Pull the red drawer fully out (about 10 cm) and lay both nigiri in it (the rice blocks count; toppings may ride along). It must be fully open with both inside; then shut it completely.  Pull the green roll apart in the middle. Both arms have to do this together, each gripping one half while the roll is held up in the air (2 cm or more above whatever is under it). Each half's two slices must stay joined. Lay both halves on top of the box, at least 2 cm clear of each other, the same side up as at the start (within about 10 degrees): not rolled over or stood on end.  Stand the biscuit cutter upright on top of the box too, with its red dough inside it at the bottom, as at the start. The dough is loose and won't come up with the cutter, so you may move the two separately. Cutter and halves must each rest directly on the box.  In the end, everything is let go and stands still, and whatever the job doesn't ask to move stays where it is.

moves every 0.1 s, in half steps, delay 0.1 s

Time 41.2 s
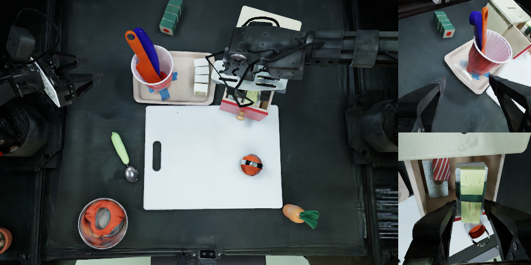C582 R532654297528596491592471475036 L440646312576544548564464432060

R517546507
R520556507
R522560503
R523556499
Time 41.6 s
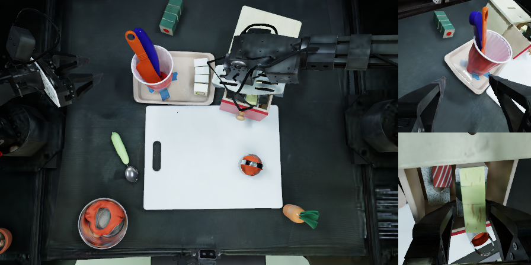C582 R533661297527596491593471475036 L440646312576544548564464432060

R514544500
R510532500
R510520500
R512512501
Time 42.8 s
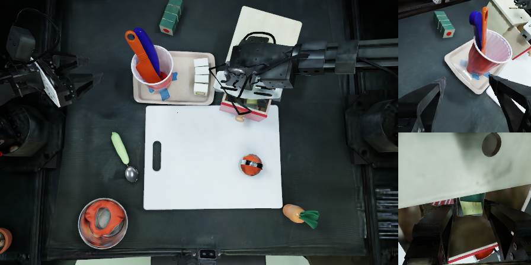C582 R534668297529595491592470475036 L440646312576544548564464432060

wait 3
R500500500500500500514
R500500500500500500507
hold
hold
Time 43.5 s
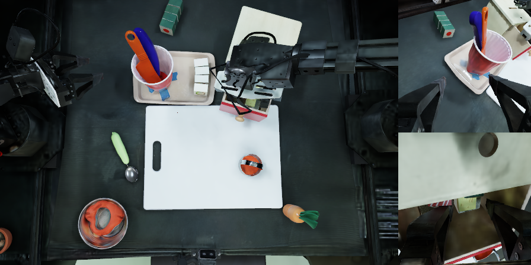C582 R535668297529595491592470475044 L440646312576544548564464432060

hold
hold
R495492504
R490482507
R487458511
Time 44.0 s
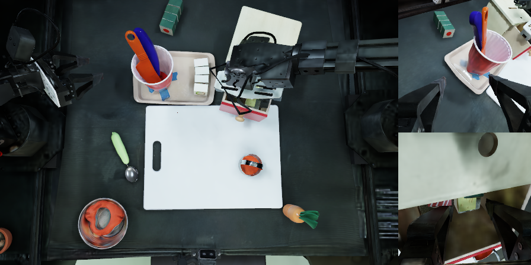C582 R535667298530595491591469475043 L440646312576544548564464432060

R482436512
R478410507504498505466
R477390501505500506466
R475398490518498513479
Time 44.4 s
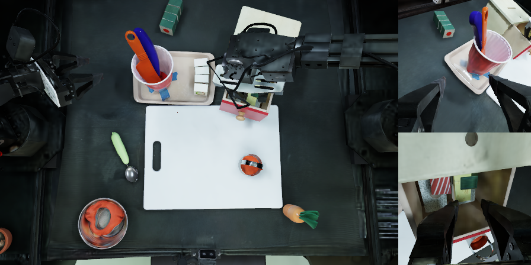C582 R533656299531595491591468475013 L440646312576544548564464432060

R476416475530496517500
R471442462545494523500
R470462459554492524500
R472474463551492524500
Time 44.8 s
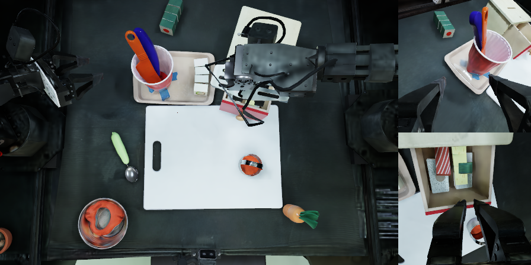C582 R530647294524597510593480471009 L440646312576544548564464432060

R479480468547492521500
R484484481534496517500
R489486487523496512500
R492486497514498508500
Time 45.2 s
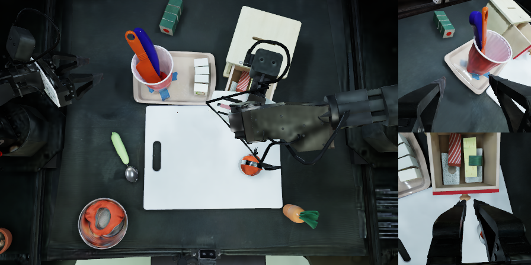C582 R527645288514593534596497471009 L440646312576544548564464432060

R494488501508500506500
R497490500
R498490499
R498490499
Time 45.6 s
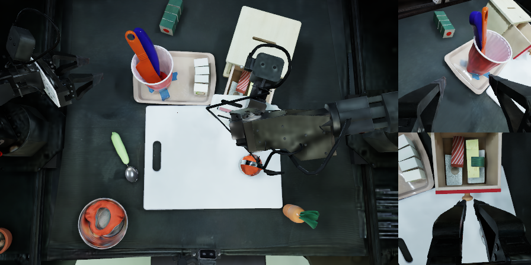C582 R526645288512592538596499472009 L440646312576544548564464432060

R500490500
R498492499
R500494500
hold
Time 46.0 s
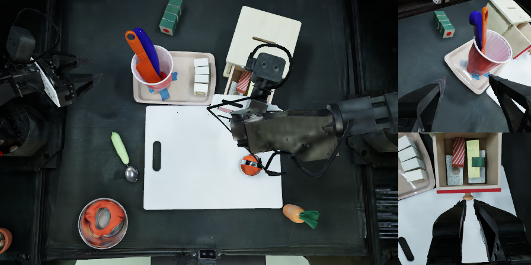C582 R526644288511592538596501472009 L440646312576544548564464432060

hold
hold
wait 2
R497510493 L500498510496496502500
R497518488 L502494521495492504500
